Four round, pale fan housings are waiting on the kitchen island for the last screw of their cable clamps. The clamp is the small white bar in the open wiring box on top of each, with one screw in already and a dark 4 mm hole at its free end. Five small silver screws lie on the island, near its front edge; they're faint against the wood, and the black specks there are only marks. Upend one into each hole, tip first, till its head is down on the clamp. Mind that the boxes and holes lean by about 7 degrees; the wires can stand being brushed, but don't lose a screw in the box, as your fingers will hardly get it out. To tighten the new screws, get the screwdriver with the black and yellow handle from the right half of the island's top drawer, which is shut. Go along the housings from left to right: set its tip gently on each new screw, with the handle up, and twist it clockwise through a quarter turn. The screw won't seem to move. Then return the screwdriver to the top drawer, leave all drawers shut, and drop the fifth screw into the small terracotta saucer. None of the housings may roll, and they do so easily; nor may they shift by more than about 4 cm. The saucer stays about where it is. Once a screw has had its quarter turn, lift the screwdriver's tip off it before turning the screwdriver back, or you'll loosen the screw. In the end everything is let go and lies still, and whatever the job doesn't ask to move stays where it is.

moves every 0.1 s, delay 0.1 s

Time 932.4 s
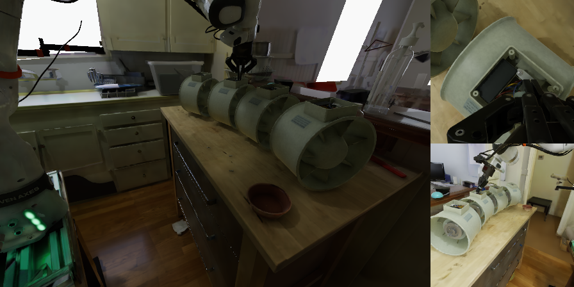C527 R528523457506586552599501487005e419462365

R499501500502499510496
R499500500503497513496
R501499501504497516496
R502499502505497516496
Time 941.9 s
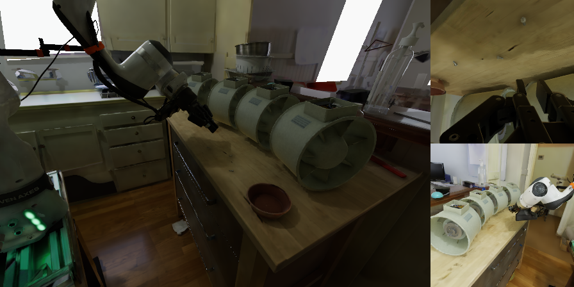C527 R503560397572566477531499595021e390446348

R485513500500496504500
R485512500500496504500
R485512500500496504500
R486510499500496503500
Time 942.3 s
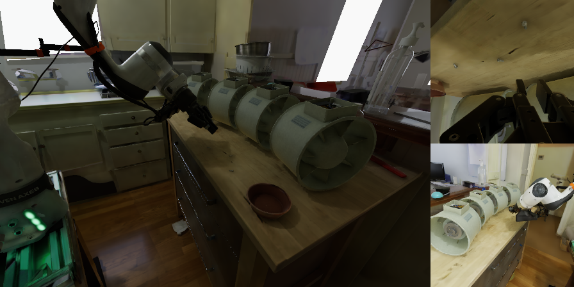C527 R502562397571566478530500595021e390447348

R490506499500497502500
R494501498
R497497499
R499495499
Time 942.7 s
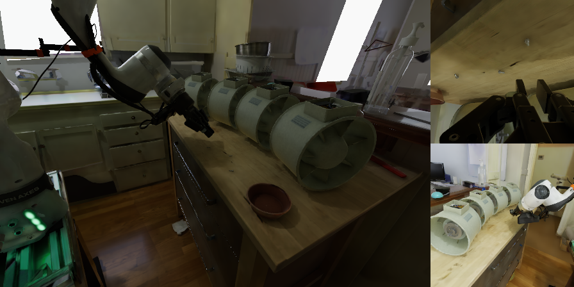C527 R499565397570568480527500596021e390447348

R500495499
R500497499
hold
hold
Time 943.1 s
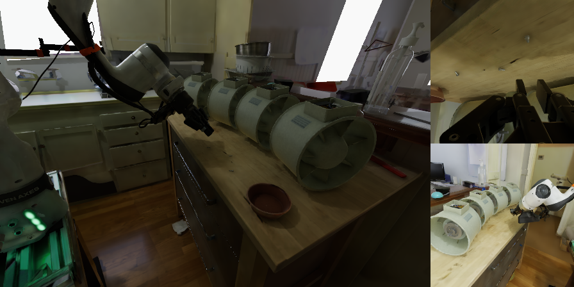C527 R499564397571568480527500596021e389446347

hold
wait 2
R500510501e507502504
R497529502e519505511
R493548503e531509518
